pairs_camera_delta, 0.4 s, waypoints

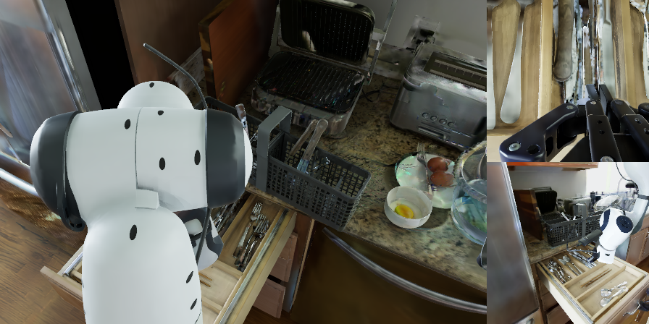R -103 194 1070, 36 22 91, 87 26 -41, 7. Camera 866, 0 -66 -75

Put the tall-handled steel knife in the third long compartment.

position x=+2 y=+2 z=+11 rotation rx=+0.7 ry=+0.2 rz=-0.2 grip=-7
